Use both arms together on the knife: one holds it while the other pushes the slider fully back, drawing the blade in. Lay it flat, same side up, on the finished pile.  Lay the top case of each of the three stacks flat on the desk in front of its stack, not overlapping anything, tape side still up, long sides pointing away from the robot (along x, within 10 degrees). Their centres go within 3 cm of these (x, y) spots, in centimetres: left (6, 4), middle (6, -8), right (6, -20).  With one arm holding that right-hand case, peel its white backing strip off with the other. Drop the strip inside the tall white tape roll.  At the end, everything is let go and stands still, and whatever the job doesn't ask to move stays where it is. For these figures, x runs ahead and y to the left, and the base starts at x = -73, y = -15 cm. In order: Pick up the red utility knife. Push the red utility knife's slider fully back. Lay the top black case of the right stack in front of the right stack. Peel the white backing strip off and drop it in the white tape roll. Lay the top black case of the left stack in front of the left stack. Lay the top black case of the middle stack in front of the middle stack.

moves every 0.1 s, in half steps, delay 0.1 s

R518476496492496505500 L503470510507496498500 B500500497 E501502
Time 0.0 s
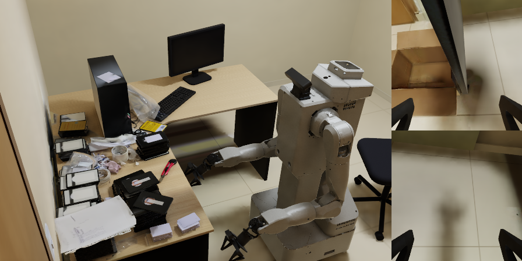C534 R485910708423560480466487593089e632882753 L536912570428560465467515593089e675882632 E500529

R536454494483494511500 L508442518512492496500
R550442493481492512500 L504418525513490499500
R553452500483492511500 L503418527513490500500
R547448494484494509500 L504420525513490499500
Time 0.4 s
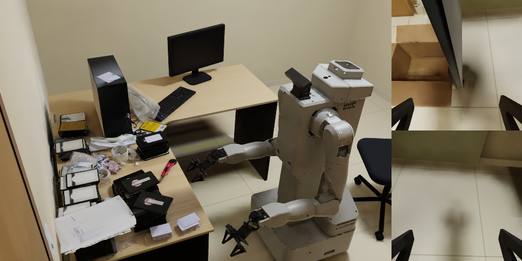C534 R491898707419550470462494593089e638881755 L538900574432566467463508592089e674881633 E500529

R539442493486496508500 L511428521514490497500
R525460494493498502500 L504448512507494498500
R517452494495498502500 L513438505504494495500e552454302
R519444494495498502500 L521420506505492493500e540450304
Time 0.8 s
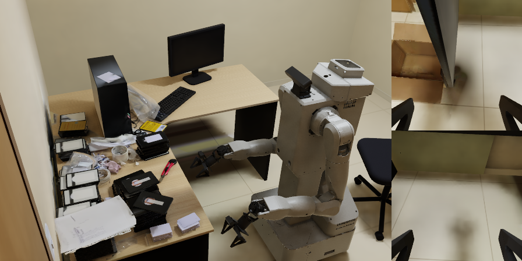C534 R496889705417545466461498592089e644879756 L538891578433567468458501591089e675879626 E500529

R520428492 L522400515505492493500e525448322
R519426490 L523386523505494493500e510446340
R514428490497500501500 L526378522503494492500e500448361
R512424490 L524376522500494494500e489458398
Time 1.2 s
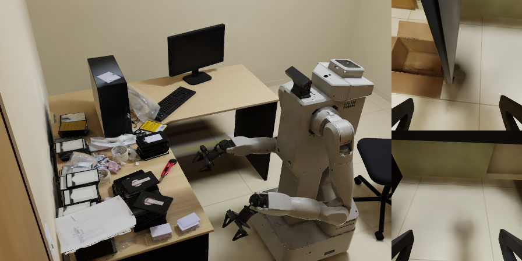C534 R500875703417543464460499592089e645879755 L540878581436570468454499589089e677874608 E500529

R512422490499502502500 L520380520497498501500e492456446
R507448492 L509420512498498499500
R507446492 L510438508499498502500
R507464494 L509466505502496494500
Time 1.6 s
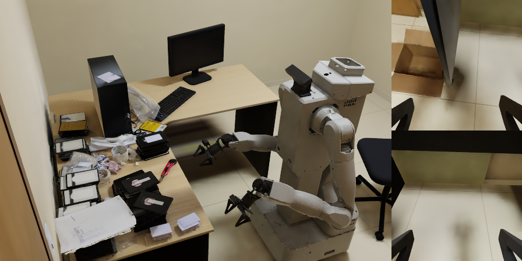C534 R501864702416542465461500592089e645875754 L542860584435568467453499588089e676867599 E500529

R508452495e512428507 L511454510501496498500e509442527
R507464494e517416511 L508464507501494492500e505432532
R509450493500500500500e517414506 L510448512501496496500e509428533
R509464499e521412506 L508456507501494492500e507426528
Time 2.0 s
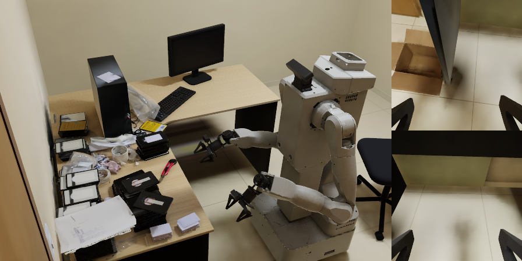C534 R502855701415540466462499593089e645867753 L543854586435568467453498588089e677860603 E500529

R510452495e521412501 L511446510500496496500e509426529
R510468495e520412503 L509458510501496492500e506426530
R511450493e517412500 L511446510501494492500e509424529
R514434492499502497500e514414497 L512428513500496500500e510424531
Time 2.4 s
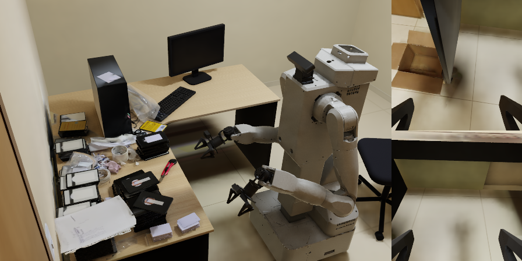C534 R503848700415540465462499593089e647857754 L544846588436569465451499587089e678852606 E500529

R511452493e515412499 L510446512503494492500e508424531
R510444489499500497500e514414497 L510442512501496496500e509422527
R510466495e517412500 L509458505500496489500e506422524
R511452493502500494500e514414497 L511444510499496491500e511420523
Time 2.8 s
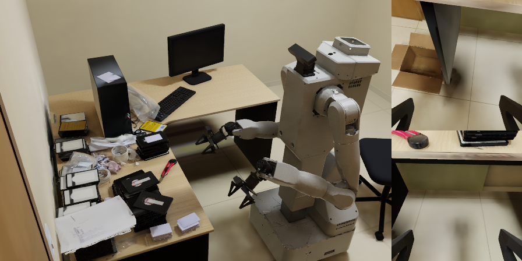C534 R504839699415541466463500593089e648847753 L545836591436568465451498587089e679843610 E500529

R515436488502500494500e511414493 L513428511498498499500e511420523
R512450490e513414499 L511446510500496494500e509422527
R510442489501500496500e510414497 L510440512502496494500e510422525
R512434491503502491500e505414493 L512428513500496494500e511420521
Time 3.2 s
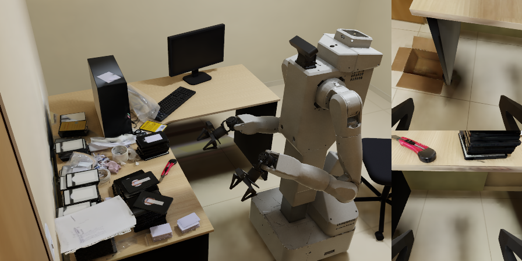C534 R506830697416543467464500593089e649837752 L547826592436568464450498586089e681834613 E500529

R516422485504500489500e500416487 L515416516498500499500e515418516
R509438486e508414496 L511438510500498494500e511418517
R507436488500500496500e506414496 L511440510500498494500e511418517
R512434491503502491500e503414492 L512430513498498495500e513418516
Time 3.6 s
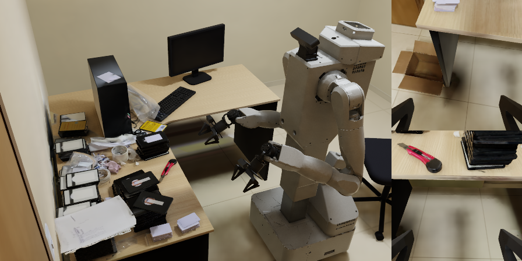C534 R508819695418548469464500593089e648827750 L549815594435566464450498587089e683824615 E500529

R516422485504502489500e499416487 L515416518497500497500e515416512
R515408478501500492500e495416483 L514408520498500499500e516416510
R512408479501500492500e479416518 L515410516499500497500e516416510
R513412483503500491500e429408606 L515410518499500497500e516414508
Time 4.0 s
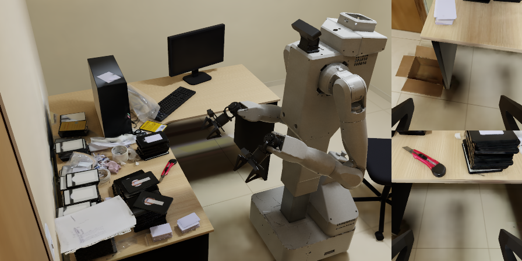C534 R511807692421554471466502594089e644817752 L551800598432563463451498587089e685814616 E500529

R515414488508498490500e404400639 L515410518497500497500e517414506
R514408497510500489500e390392638 L515410518497500497500e516414508
R519404490511500487500e390388615 L515410518498500495500e515414506
R517432487509498488500e419388594 L512428513500500496500e514414509
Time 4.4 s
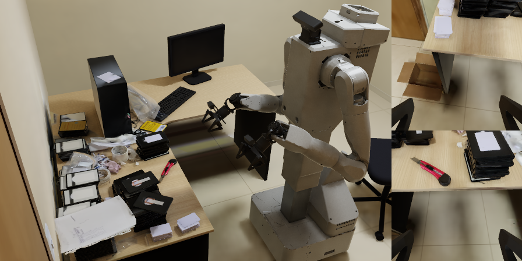C534 R514794689424558472467502594089e633805766 L553785602429560464453498588089e687804617 E500529

R507458498507498494500e451392576 L510448508498498493500e512416513
R500480506e480420550 L507464505498498493500e509436510
R499496508e499448525 L505474504e506456507
R506500500 L506478502
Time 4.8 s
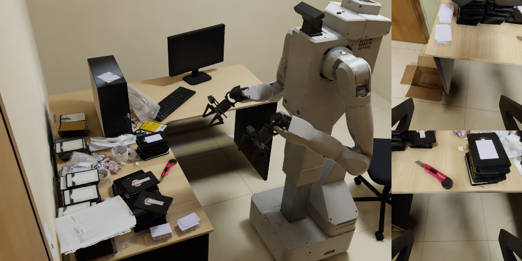C534 R514787689425560474467499594089e625794776 L554777603429561463453500588089e688795618 E500529

R505500498 L506482502
L505482504
Re489490513 L503484503500500500500
R502504501e489478519 L504490501
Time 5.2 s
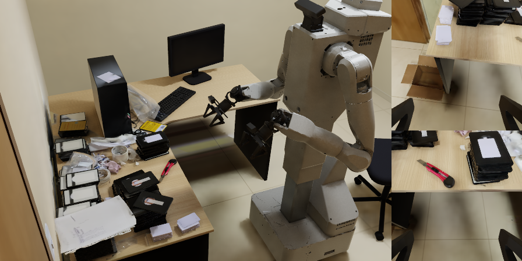C534 R515787688425561473466501594089e625789778 L555774603429560463453500588089e689792619 E500529

L504496501
hold
hold
hold
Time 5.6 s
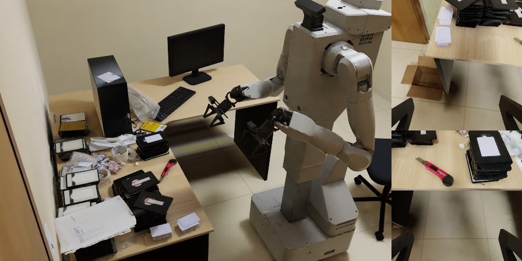C534 R515788689425561473466500594089e624787780 L555773604429561463454499589089e689791619 E500529

hold
hold
hold
hold
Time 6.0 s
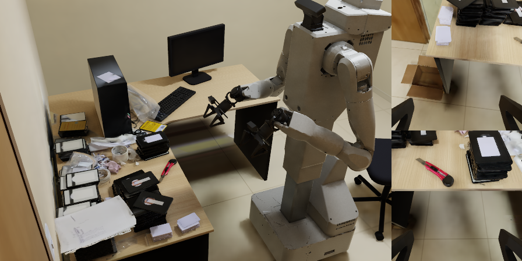C534 R515788688426561473466500594089e624787780 L555773604430561463453500588089e688791619 E500529

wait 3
B505499500
B510499500
B515498500
R499496502 L500496500 B518497500
L499496497 B519496500
R497496501 L499496497 B520496500
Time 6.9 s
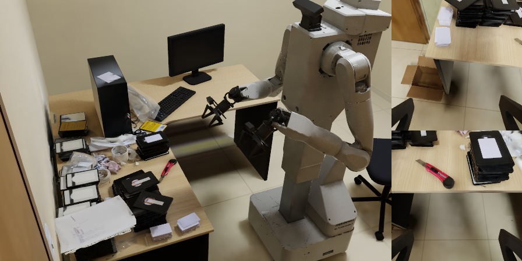C534 R511788687426561473466500594089e621787779 L552773603430561463453500588089e686791618 E500529

R498496499 L498496499 B520496500
L500496500 B520496500
L500496500 B520496500
L500496500 B520496500
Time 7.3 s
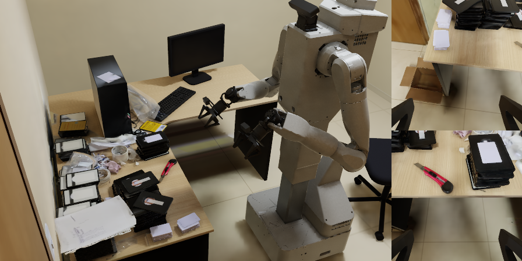C534 R506788687426561473466500594089e616787778 L547773602430561463453500588089e681791617 E500529

L500496500 B520496500
B520495500
B519495500
B519495500
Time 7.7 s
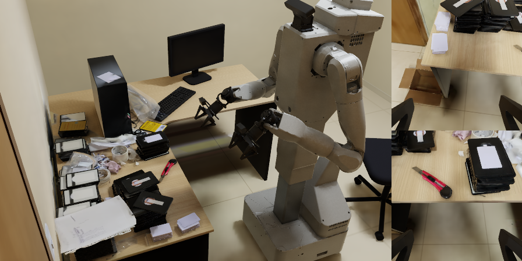C534 R502788686426561473466500594089e611787777 L542773601430561463453500588089e676791616 E500529

B519496500
B520496500
B520496500
B520496500
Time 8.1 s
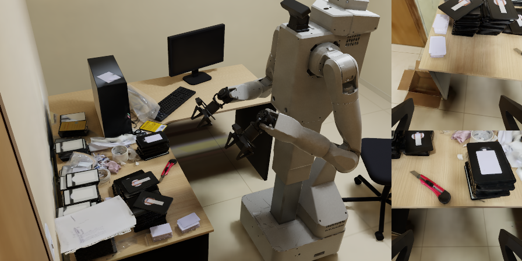C534 R497788685426561473466500594089e606787777 L537773600430561463453500588089e671791615 E500529

B520496500
B520496500
B520496500
B520496500
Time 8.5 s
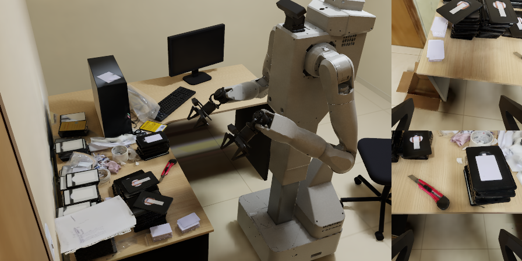C534 R492788684426561473466500594089e602787776 L533773599430561463453500588089e666791614 E500529

B520496500
B519496500
B519496500
B519495500
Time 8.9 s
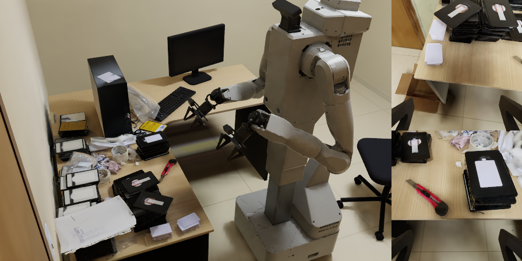C534 R487788683426561473466500594089e597787775 L528773598430561463453500588089e662791614 E500529

B520495500
B520495500
B520496500
B520496500
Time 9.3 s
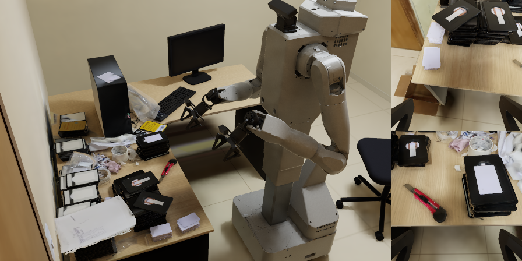C534 R482788682426561473466500594089e592787774 L523773598430561463453500588089e657791613 E500529

B520496500
B520496500
B520496500
B520496500
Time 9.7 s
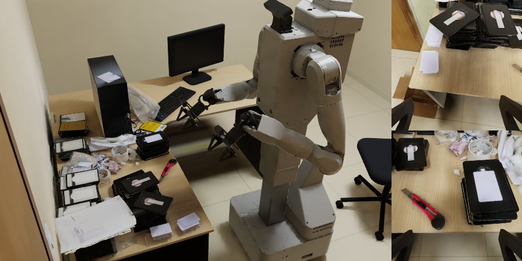C534 R477788682426561473466500594089e587787773 L518773597430561463453500588089e652791612 E500529

B519496500
B519496500
B519496500
B520496500
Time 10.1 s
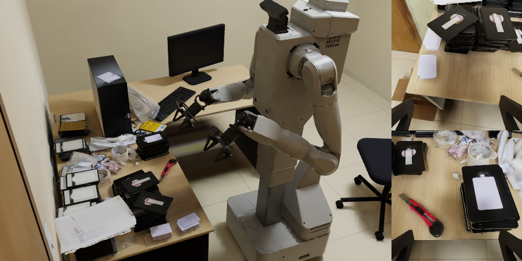C534 R473788681426561473466500594089e582787772 L513773596430561463453500588089e647791611 E500529

B520496500
B520495500
B515496500
B510497500
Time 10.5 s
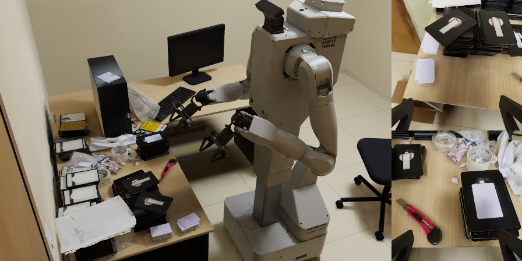C534 R468788680426561473466500594089e578787772 L509773595430561463453500588089e643791610 E500529

B505498500
hold
hold
hold
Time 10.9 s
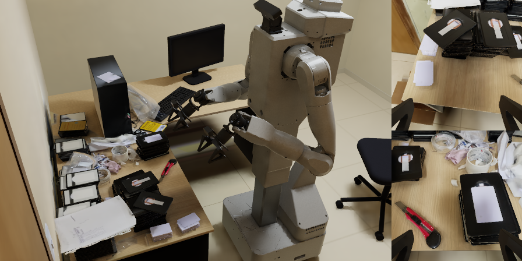C534 R467788680426561473466500594089e577787771 L508773595430561463453500588089e641791610 E500534

E500606
E500606
E500566
E500511
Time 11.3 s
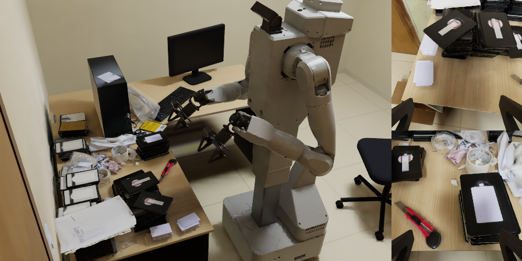C534 R467788680426561473466500594089e576787771 L508773595430561463453500588089e642791610 E500549

hold
hold
R500510489507494486500 L490506511490512503493
R498520478514488473500 L481516523479524505494
R493518466515484469500 L478526526473534505489
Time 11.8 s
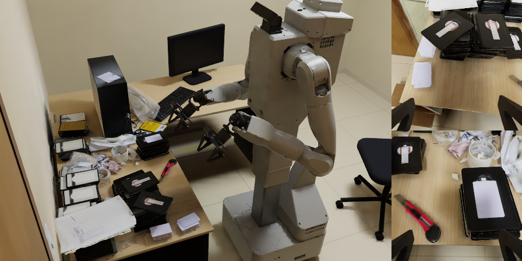C534 R468793678434570473462500593089e571786772 L506775599426558466460502592083e643788605 E500551

R487508465516484474500 L479526516468534505493e523448380
R479512482520482473500e360416551 L474522518468534507489e517424385
R476520485519480473500e364390540 L475524521468534507493e510402393
R479504492518490479500e415402516 L486514510480522503500e508404433
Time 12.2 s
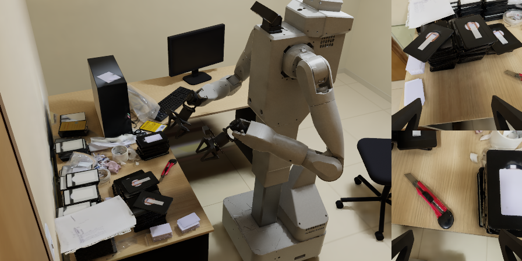C534 R469797671451583472451501587089e553778774 L502781605417549474480517596069e647779587 E500551

R482504491520488480500e412392508 L485506501480520503493
R485508488518484479500 L479504511477524504493
R492512480516476478500e376394512 L474506525475530506489
R480516486518474481500e361388513 L475512516474530507493
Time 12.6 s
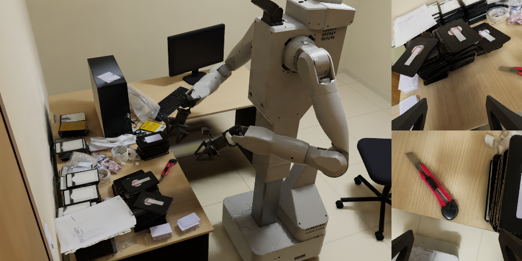C534 R470801667465591476442500582089e538762776 L498785610412544482496531595059e646766576 E500550

R477526492520468482500e351372511 L472514513473528509489
R484536492522462480500e343356504 L473518516474530507493
R485542494522454480493e338338496 L472516518475530506489
R481546499524448481493e334322488 L472514518474530507494
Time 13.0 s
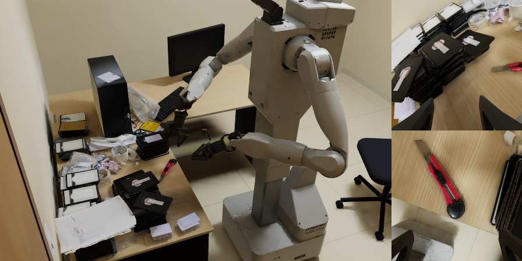C534 R470805664474594477432499574087e524752777 L494789615407537495514547587044e640760568 E500550

R480554508525442484492e331310478 L471512515473528509489
R479562516525434484500e333300467 L472516518474528507493
R477568521527426484494e343306457 L472518519474530507489
R474574531529420485500e355316449 L472516519476530508494
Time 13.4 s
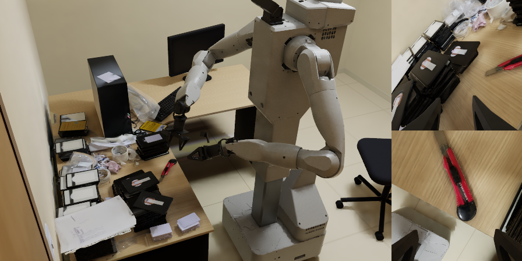C534 R473810659483596477422501562078e513742775 L489794621406532509529563572031e634757563 E500550

R469578538531416486495e366330440 L470514517476528508489
R469582544533410486500e380344432 L472514519476528508493
R465568549529422489500e400370442 L471516521474530507489
R468552548527436491500e421390450 L471518521474530507493
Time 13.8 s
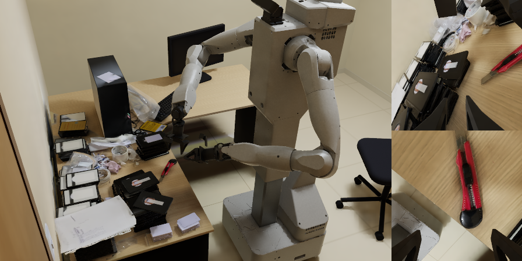C534 R473817659491597478410501543073e503732771 L485799625408531523539575553017e627755560 E500550

R463534548524452494500e437410462 L468520522476530508491
R463516542520468499500e457432473 L468522524476530508495
R465498526512482502500e472454483 L468528529476530506491
R475484504503494503500 L468530529476530506495
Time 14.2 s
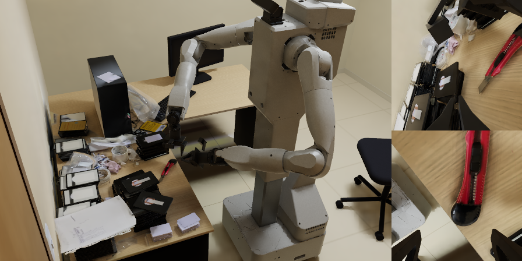C534 R470823666498599489403500523073e496722767 L481805631413532537544585530000e618754560 E500550

R490486492 L466536528476530508500
R501496496 L466542528476530508500e449508522
R505500498 L469548527478528507500e450512526
R505500498 L473544526483522506500
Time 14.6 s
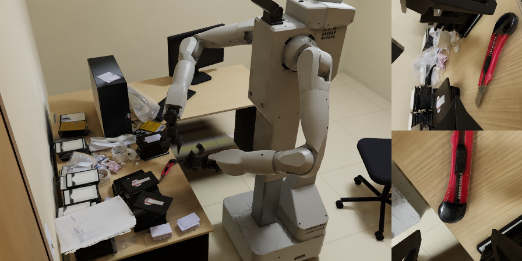C534 R468821665496599487403499523073e495720766 L475814636420535549543590506000e609755562 E500550

L478538524486518503500
L484516513492510504500
L484510509492508504500
L488516510493510502500
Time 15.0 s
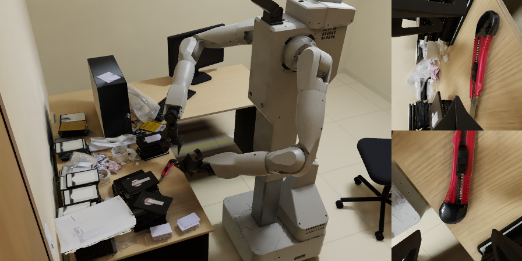C534 R468821665496599487403499523073e495720766 L472820640424537553541591495000e603757565 E500550

L488520509493510502500
L488514509493508502500
L491508512495508502500
L492508510495506502500
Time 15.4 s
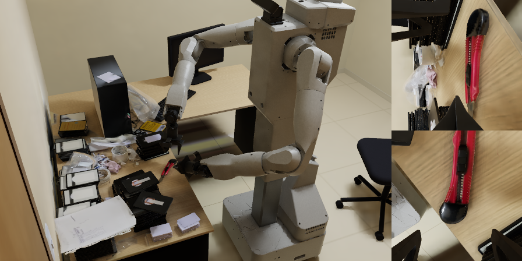C534 R468822665496599487403499523073e495720766 L471824641427540556540591488000e600757567 E500550

L491508507495506502500
L493510506496506500500
L493506506
L494500504
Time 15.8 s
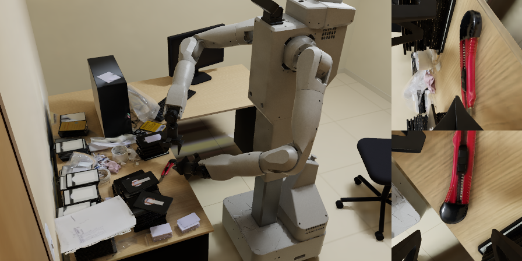C534 R468822665496599487403499523073e495720766 L470827642429541557539591484000e598757568 E500550

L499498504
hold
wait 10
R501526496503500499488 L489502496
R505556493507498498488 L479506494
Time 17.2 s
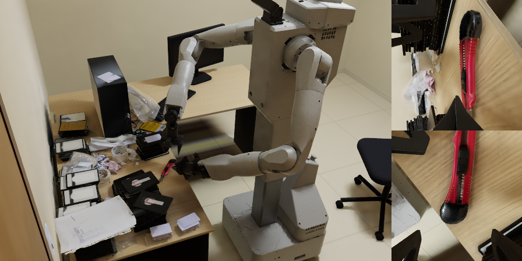C534 R468822664497599487403500523068e495722764 L469827642429541558539591484000e596758569 E500550

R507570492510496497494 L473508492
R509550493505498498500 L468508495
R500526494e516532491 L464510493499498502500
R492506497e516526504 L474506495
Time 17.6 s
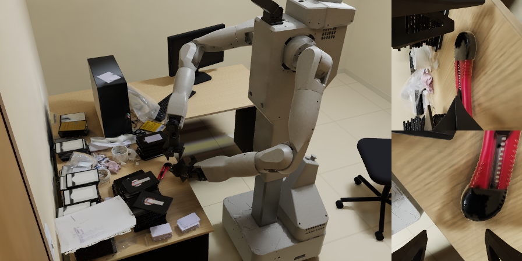C534 R471833662498600491402500520060e496726759 L464830640429541557539591484000e593758572 E500550

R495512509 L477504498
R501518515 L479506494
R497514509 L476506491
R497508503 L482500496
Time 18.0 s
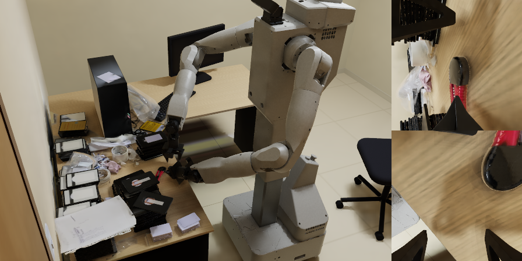C534 R470835663498600491402500521060e498729759 L460832639428541557539591484000e590759574 E500550

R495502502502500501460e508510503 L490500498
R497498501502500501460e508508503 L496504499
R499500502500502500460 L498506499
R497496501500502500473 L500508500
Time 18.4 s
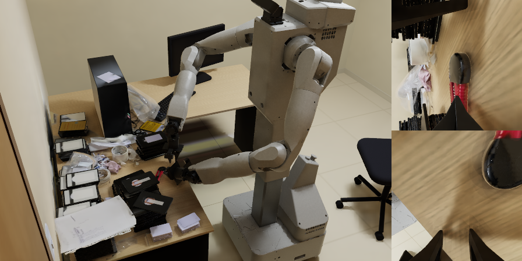C534 R470837663498600492402500521010e498730759 L458833639428540556539591484000e588759576 E500550

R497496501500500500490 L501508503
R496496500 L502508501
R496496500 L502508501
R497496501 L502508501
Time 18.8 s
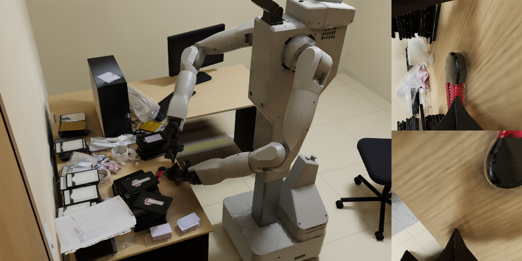C534 R470837663498600492402500521000e498730759 L458834639428540557538591484000e588760576 E500550

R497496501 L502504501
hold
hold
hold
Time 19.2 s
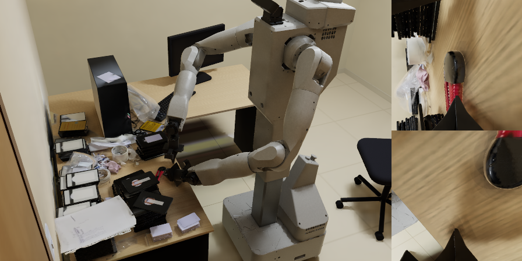C534 R470837663498600492402500521000e498730758 L458835639428540557538591484000e588760576 E500550

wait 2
R483480481498498499524 L498486478500496500500
R467464462497496501524 L496470454500490500500
R461460460497496503519 L498470454500492500500
R461454454495494502527 L495468443500490500500
R466460458496494501525e490490475 L495470443500490500500
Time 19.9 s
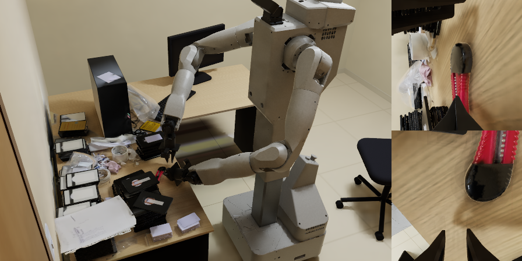C534 R464831658499599489402501519032e496727755 L458832633426541554540591485000e590758573 E500550

R464464464497494503516e494494476 L497466450500492500500
R480478478 L496476469
R493488485500498500525 L497488484
R492488486500498500525 L498494493
